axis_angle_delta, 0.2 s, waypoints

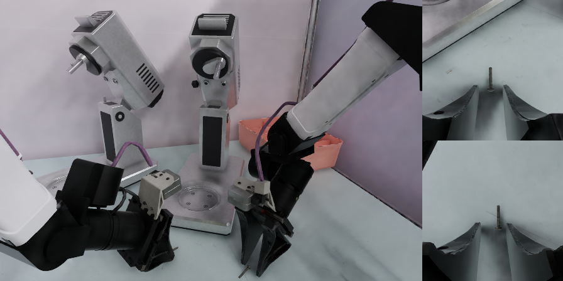R 204 -117 19, -39 67 -63, 88 48 -2, 30. L 277 28 19, 41 -75 -52, -87 -49 0, 26. Camera -114 55 399, 89 -25 -38, -27 -96 2

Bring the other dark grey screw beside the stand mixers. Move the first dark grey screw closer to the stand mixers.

right position: 0.5 0.0 0.0; rotation: -0.37 -0.93 0.02 1.0
left position: 0.0 0.0 0.0; gripper: 2.6
